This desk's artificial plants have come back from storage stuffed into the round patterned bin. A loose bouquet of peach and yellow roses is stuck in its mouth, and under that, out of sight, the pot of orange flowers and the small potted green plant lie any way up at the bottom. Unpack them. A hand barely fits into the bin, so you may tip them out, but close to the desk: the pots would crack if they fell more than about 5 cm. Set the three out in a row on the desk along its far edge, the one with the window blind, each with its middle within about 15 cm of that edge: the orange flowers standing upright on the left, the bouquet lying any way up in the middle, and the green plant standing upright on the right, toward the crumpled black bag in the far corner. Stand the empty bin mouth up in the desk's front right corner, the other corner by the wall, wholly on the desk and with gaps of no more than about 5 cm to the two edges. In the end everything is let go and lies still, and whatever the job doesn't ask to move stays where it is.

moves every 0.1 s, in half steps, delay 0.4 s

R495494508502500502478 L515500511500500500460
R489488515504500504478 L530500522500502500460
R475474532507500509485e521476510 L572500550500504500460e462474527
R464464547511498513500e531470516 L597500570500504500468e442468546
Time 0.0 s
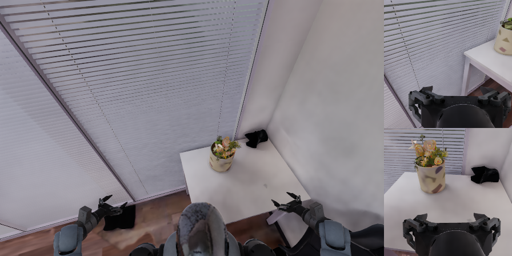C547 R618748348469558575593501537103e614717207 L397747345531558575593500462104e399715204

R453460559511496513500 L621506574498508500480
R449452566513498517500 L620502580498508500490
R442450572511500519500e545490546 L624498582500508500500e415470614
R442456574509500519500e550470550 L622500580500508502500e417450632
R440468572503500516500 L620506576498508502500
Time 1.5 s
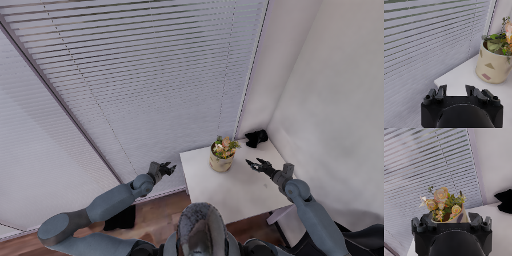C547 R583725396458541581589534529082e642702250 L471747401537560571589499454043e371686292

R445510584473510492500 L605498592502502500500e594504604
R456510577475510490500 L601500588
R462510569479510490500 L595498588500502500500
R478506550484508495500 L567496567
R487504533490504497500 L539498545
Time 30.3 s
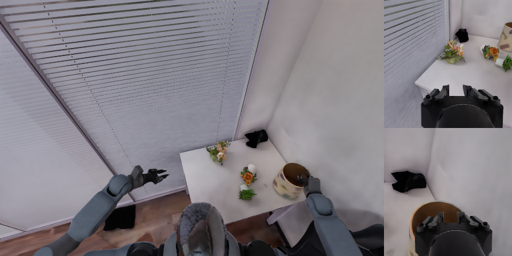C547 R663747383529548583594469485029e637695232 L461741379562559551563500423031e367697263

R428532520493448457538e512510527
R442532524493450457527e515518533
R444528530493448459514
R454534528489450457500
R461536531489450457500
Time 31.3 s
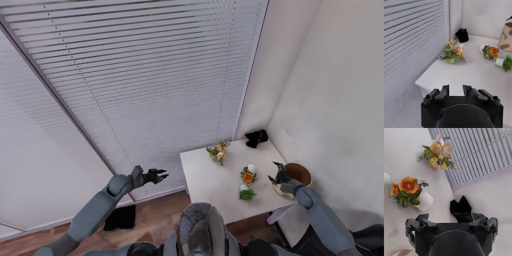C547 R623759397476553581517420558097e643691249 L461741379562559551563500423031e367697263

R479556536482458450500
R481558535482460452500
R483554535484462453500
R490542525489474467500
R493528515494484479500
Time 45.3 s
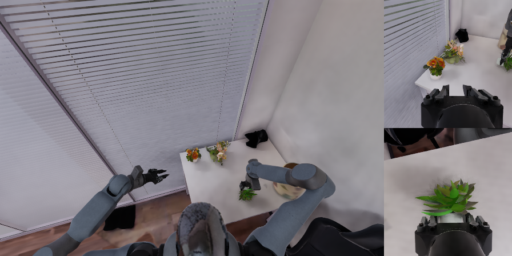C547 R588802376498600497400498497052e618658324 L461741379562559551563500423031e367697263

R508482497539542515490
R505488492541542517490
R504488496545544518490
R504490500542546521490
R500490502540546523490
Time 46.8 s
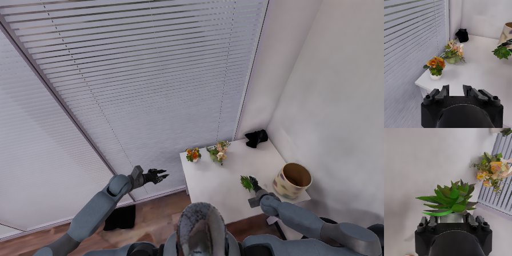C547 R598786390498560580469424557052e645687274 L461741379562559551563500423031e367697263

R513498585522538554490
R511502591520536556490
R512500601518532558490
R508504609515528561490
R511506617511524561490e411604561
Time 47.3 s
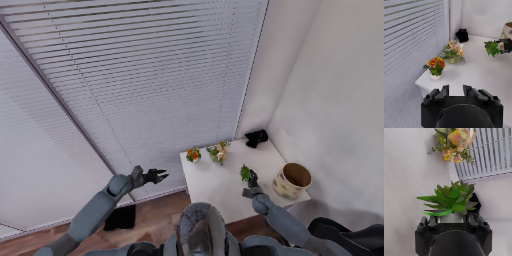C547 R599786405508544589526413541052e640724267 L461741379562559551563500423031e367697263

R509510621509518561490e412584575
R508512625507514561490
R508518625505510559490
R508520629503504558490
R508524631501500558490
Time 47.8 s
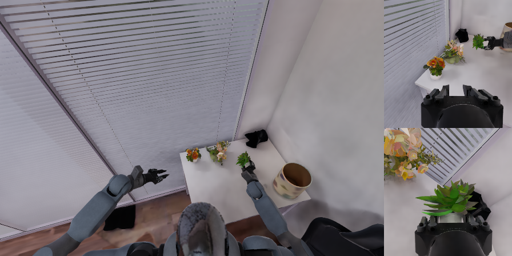C547 R598788432507538592577439519052e619755277 L461741379562559551563500423031e367697263

R513532611500500548490
R513544589499502540490
R515556545498502522490
R513558513500502506490
R510544499
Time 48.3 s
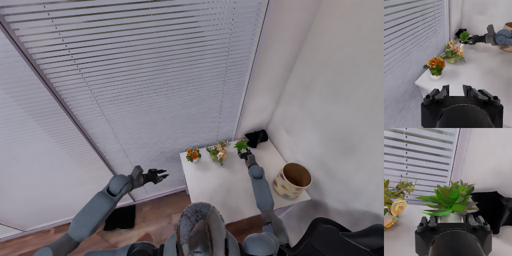C547 R595791465489534594598487516052e602762302 L461741379562559551563500423031e367697263

R502524498
R502508498
R502508498
R502508498
R502508498
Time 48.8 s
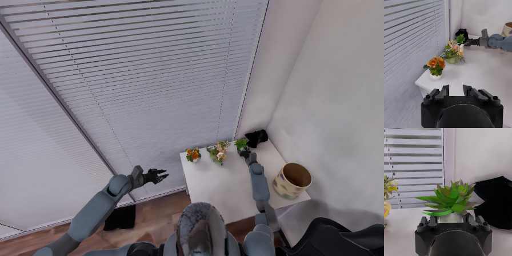C547 R597801474485532594599500516052e596759315 L461741379562559551563500423031e367697263

R502508496
R502508496
R502506498
R502506498
R502506498
R500506498
R500506498
R500506498
R500504498
R500502500500500500530
R500498502500500500530
R501490492502500502525
R501470486504500502509
R509456463
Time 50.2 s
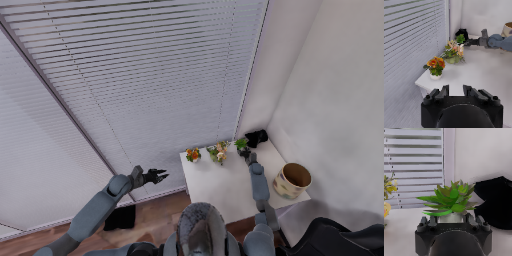C547 R597802474485531594599500516053e596759315 L461741379562559551563500423031e367697263

R510438445
R509418433
R505404430506498500500
R505390438506498498500
R503386442506498498500
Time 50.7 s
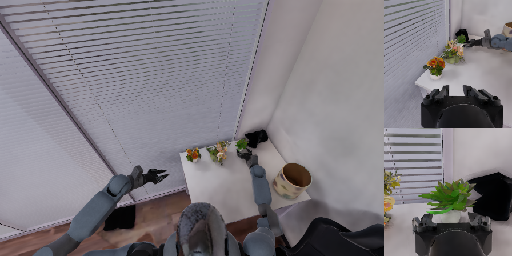C547 R599801466485534593599501515080e599762308 L461741379562559551563500423031e367697263

R499406462508498501500
R498434478506498500500
R495464490
R496472500
R496480504
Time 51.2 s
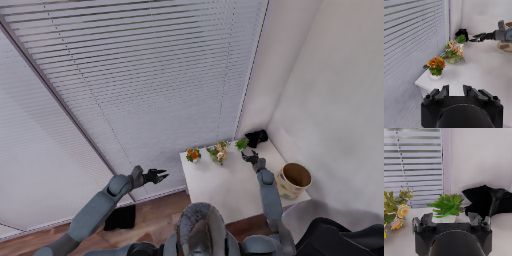C547 R602783449486533593599501515080e608763289 L461741379562559551563500423031e367697263

R498482504
R498482504
R498484502
R500488502
R500494502
hold
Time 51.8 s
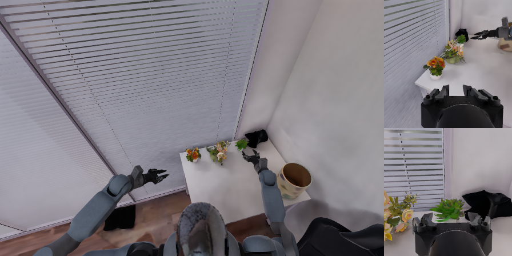C547 R602778447485533593599501516080e610763287 L461741379562559551563500423031e367697263

hold
hold
hold
hold
hold
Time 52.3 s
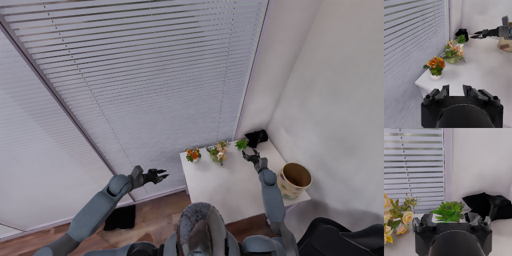C547 R602777447485532594599501516080e610763287 L461741379562559551563500423031e367697263

hold
hold
hold
hold
hold
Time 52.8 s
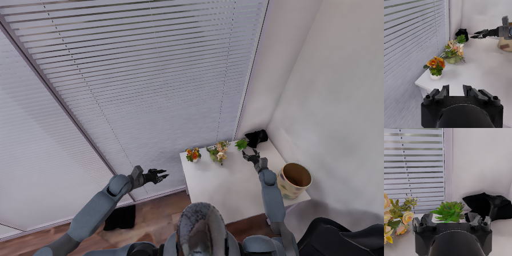C547 R602777447485532594599501516080e610763287 L461741379562559551563500423031e367697263

hold
hold
hold
hold
hold
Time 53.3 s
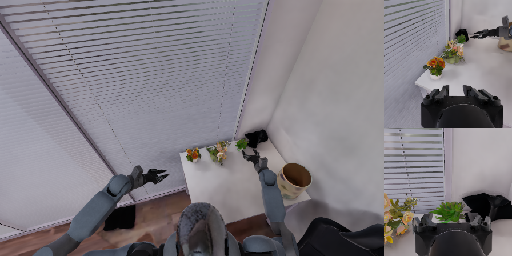C547 R602777447485532594599501516080e610763287 L461741379562559551563500423031e367697263

done
